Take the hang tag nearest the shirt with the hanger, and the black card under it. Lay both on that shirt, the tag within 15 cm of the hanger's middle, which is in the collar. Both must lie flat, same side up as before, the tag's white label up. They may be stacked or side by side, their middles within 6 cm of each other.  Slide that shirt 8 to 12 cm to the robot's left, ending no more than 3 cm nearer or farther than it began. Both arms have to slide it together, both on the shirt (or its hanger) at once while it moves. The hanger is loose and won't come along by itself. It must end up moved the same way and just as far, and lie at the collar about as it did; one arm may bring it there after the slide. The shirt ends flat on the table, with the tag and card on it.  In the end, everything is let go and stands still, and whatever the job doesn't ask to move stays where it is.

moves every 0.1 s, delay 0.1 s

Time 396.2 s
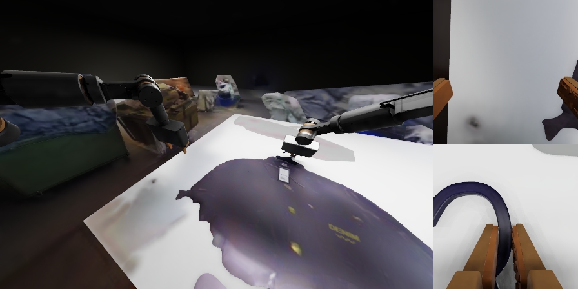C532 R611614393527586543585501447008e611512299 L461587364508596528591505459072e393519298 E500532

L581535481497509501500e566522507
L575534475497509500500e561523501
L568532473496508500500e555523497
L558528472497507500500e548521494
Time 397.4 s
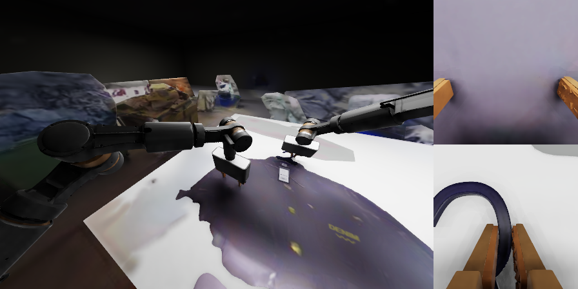C532 R611614393527586543585501447008e611512299 L517612344513598517579501439072e439537298 E500532

hold
L500501500
L500502500
L500502500
L500502500
L500502500
L500502500
L500503500
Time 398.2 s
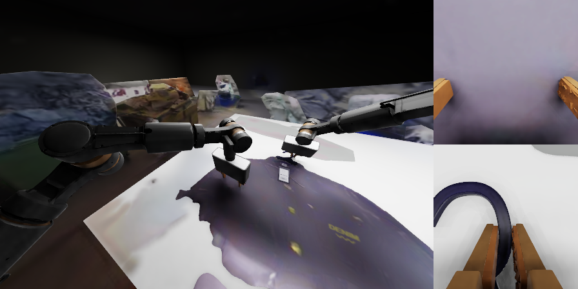C532 R611614393527586543585501447008e611512299 L517613344513598517579500439072e439537298 E500532

L500500500
L500500500
hold
L500499500
L500498499
L500499500
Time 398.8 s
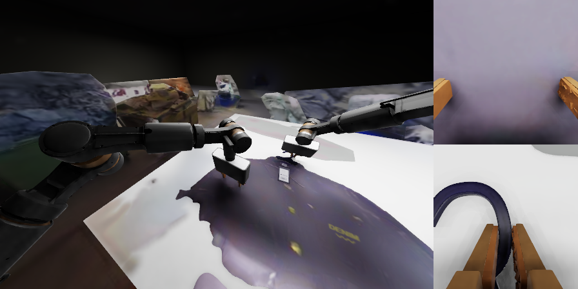C532 R611614393527586543585501447008e611512299 L517613344513598517579500439072e439537298 E500532

hold
hold
R499500501 L498502501
L496503502
R494500503 L493501504
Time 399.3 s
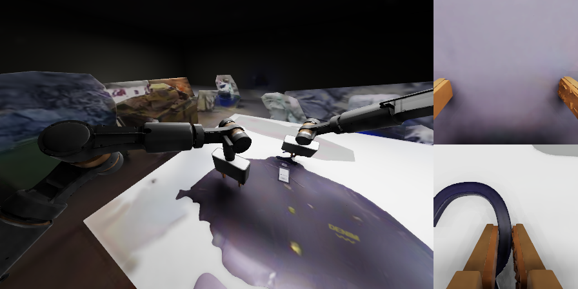C532 R611614393527586543585500447008e611513299 L517613344513598517579500439072e438537298 E500532

R489500506 L489500506
R488500507 L488501507
R486501507 L487501508
R486501507 L487501507
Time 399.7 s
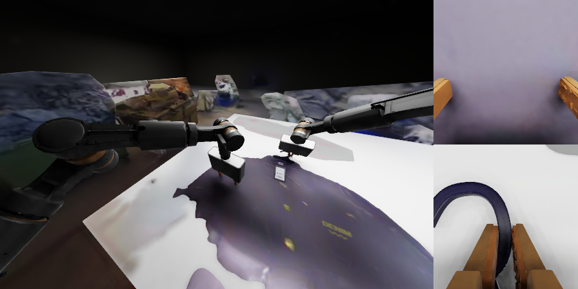C532 R607607395527586543584500446008e608507300 L512606346514598517579500439072e434530299 E500532

R486501507 L487500507
R487500508 L487500507
R487500508 L487501508
R491500505 L491501505
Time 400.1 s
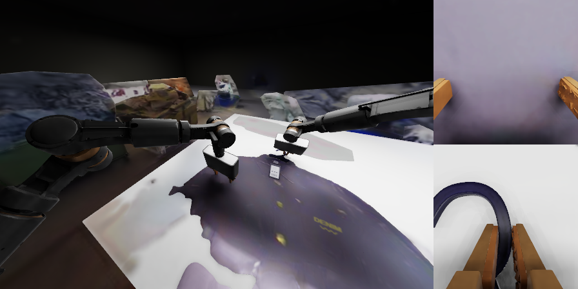C532 R601607398527586543584500446008e604510302 L507606349513598517579500439072e430529301 E500532

R492500504 L492501504
R488501506 L489501506
R486500508 L487500507
R486500507 L486500507
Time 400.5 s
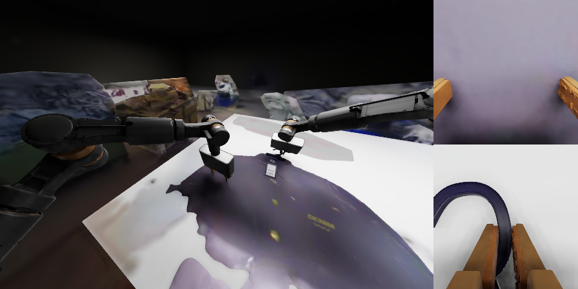C532 R597607400527586543584500446008e601512304 L503606352514598517579500439072e426529302 E500532

R486501507 L486501508
R487501508 L487501508
R487500507 L487501507
R486500507 L487501507
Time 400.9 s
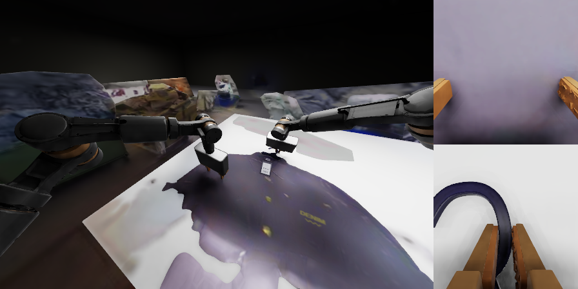C532 R592607403527586543585500447008e597516305 L498606355513598518579500439072e422529303 E500532

R491501505 L492500504
R494501503 L495501502
R495500503 L495501502
R497500502500500500521 L496500502
